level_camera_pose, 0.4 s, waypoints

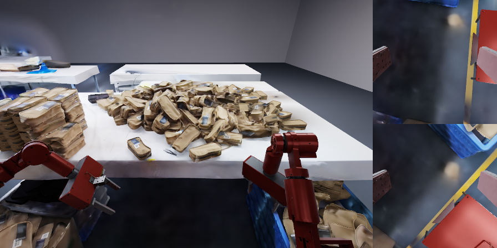R 283 563 448, 13 97 18, 63 6 -78, 94. L -269 560 446, 54 83 12, 14 5 -99, 94. Base. Head 0 28. Camera 673, 0 48 88, 100 0 0
R571641362513597518563506422094 L433640361554583512514505401094 B500500500 E500500

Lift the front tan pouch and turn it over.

R563632358508600504547499412094 L443625363552585489478501402094 B500500499
